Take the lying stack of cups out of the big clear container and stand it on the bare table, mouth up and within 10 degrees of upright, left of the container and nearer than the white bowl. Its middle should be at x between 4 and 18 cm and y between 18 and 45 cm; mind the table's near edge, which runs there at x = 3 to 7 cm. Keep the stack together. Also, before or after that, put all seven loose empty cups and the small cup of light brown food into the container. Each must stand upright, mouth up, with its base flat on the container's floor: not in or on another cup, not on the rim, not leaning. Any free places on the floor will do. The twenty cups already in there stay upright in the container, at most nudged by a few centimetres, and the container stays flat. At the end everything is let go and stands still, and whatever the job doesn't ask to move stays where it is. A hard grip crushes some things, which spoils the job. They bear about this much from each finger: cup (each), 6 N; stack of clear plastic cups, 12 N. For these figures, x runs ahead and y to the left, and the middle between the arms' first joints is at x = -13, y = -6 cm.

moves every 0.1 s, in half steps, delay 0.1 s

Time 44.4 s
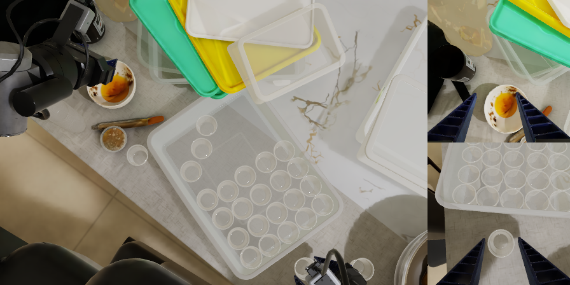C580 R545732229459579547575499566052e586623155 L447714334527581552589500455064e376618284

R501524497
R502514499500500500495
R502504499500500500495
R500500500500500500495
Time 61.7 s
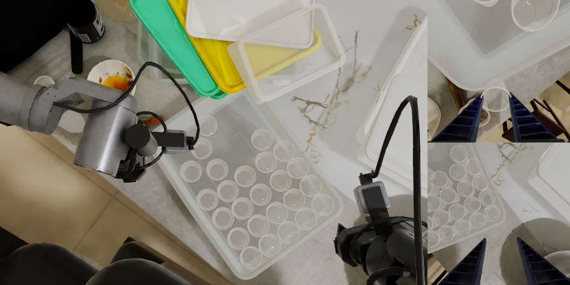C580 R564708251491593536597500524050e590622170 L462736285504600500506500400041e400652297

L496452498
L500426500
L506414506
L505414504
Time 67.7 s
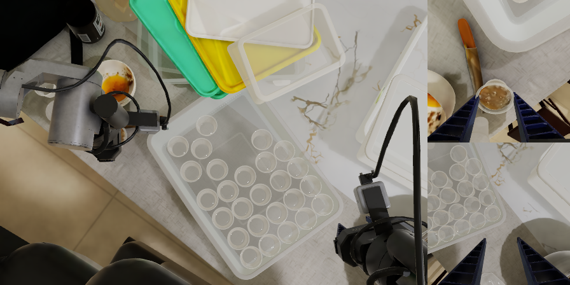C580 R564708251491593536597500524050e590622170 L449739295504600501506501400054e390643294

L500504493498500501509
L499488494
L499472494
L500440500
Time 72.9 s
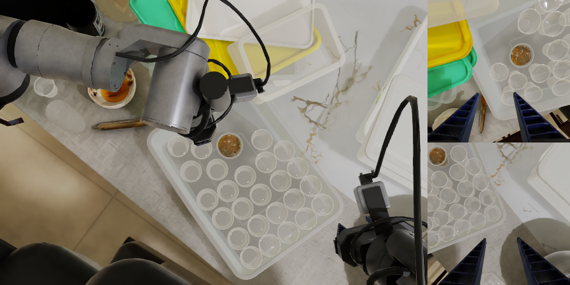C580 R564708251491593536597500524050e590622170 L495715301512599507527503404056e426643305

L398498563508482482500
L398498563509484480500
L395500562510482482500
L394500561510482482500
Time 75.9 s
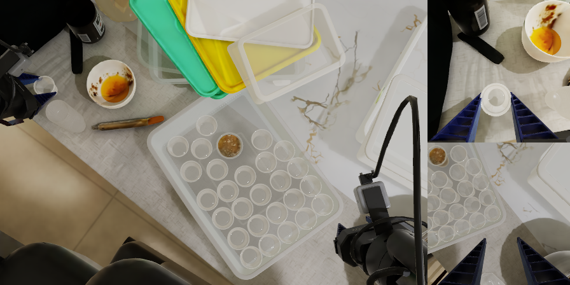C580 R564708251491593536597500524050e590622170 L413736324545579542568500427043e373615279

L500500500500500500495
hold
hold
hold
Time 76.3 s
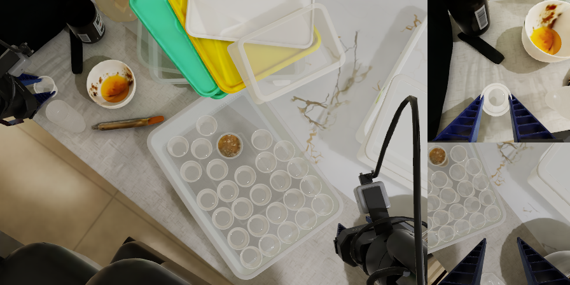C580 R564708251491593536597500524050e590622170 L413736324545579542568500427040e373614279

hold
L500484500
L500468500
L502440499
L504420500
L504420500
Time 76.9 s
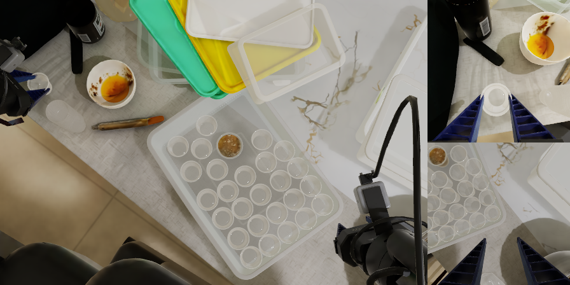C580 R564708251491593536597500524050e590622170 L412730324544579542569500427039e374608278

L507424500
L507456503
L505486501
L504498500
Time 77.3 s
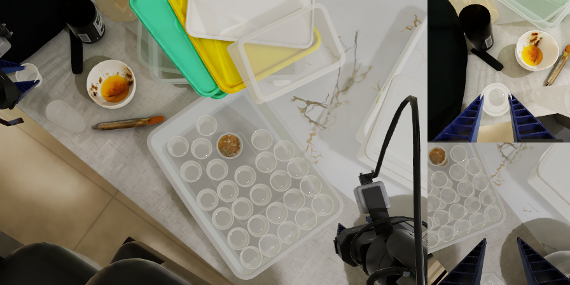C580 R564708251491593536597500524050e590622170 L412716324544579542569500427039e378595275

L504498500
L504498502
L504498502
hold
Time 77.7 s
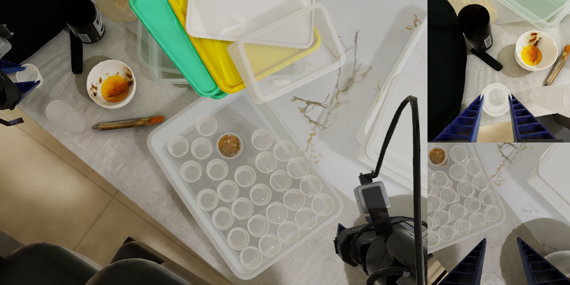C580 R564708251491593536597500524050e590622170 L413716324544579542569500427039e379594275

L503480501
L501462502
L508440509
L515426514
L548446546500498500500
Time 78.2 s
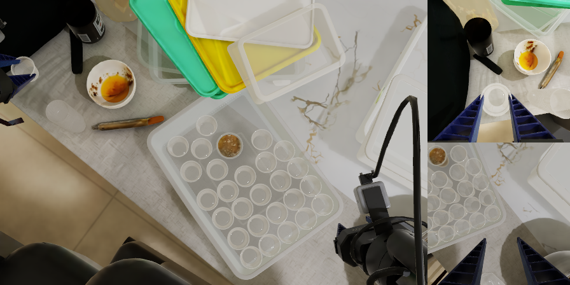C580 R564708251491593536597500524050e590622170 L414706325545579542569500428039e382588274

L576472573
L606486558502498499500
L616494531
L636494494500498496500
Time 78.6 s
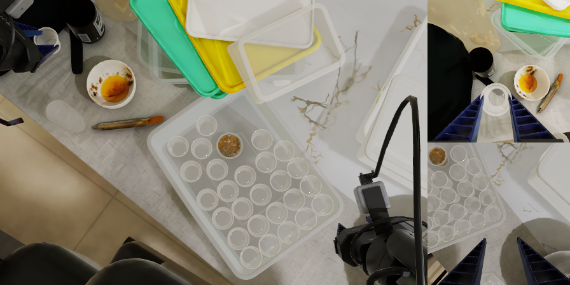C580 R564708251491593536597500524050e590622170 L430701336542580543571501430039e383589275

L631492482505494497500e476580530
L637494465503496498500e497580550
L638490455501500497500
L622496451499496498500
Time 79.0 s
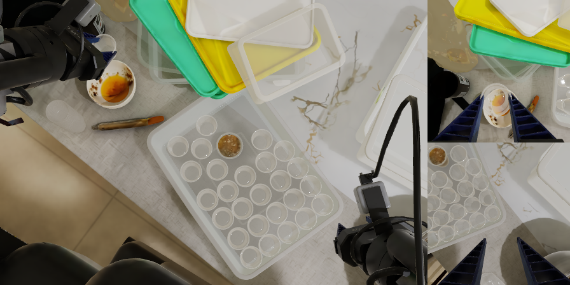C580 R564708251491593536597500524050e590622170 L456701331540579545574500433039e378607282

L623494448
L622494446502498499500e575622572
L620494447e600630566
L616498445500496496500
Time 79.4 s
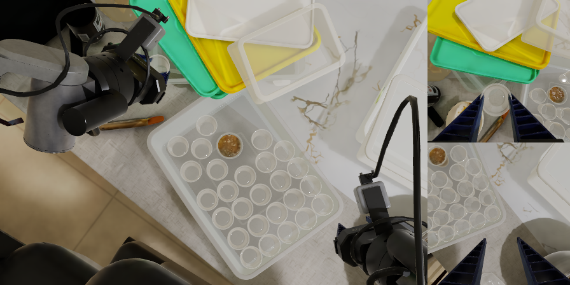C580 R564708251491593536597500524050e590622170 L480701321539579547576501435039e392628297

L617496449501494497500
L614504449
L614508449500496500500
L577554466
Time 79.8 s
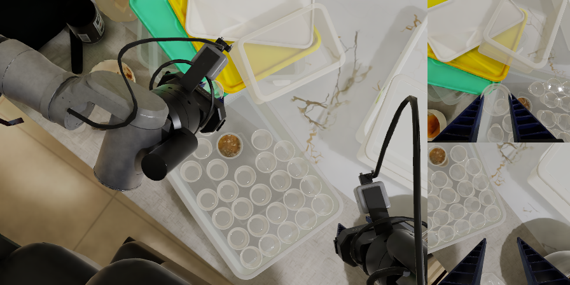C580 R564708251491593536597500524050e590622170 L505701309538579548578500438039e419646304

L547594481
L511612491
L499602494
L492588498
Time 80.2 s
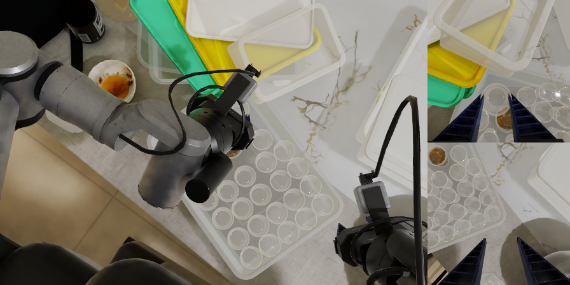C580 R564708251491593536597500524050e590622170 L514718306539578549579499438039e430657300

L493578497e495544475
L496560500e496538477
L495550499
L497532499
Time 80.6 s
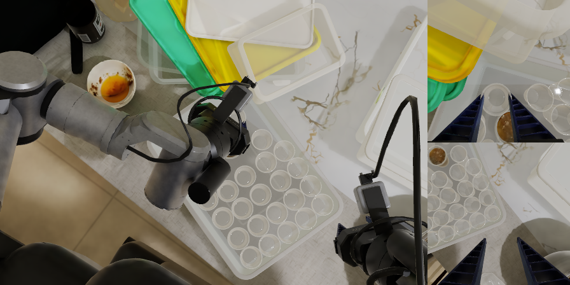C580 R564708251491593536597500524050e590622170 L514732306538578549579500439039e429664296

L496522498
L499510498500498500510
L499506498500498500510
L497504499499500503506
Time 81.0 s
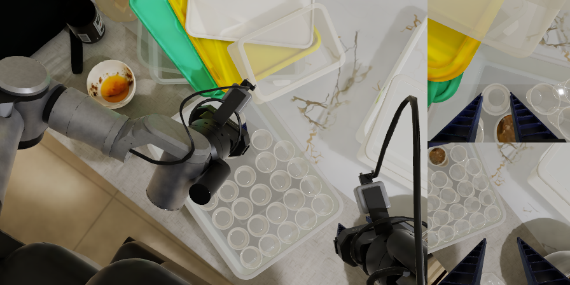C580 R564708251491593536597500524050e590622170 L514735306538578549579499439045e429666295

L497504499
hold
hold
hold
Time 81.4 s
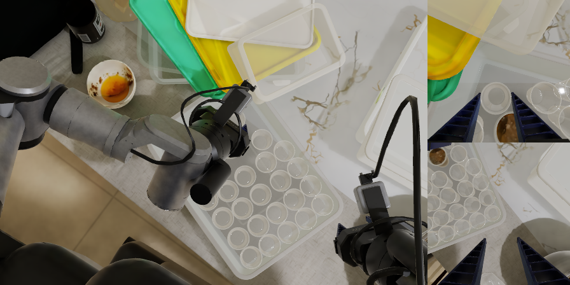C580 R564708251491593536597500524050e590622170 L514735305537579549579500439048e429666295

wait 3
L500480500
L500460500
L504432502
L501416502
L488402503500510500500
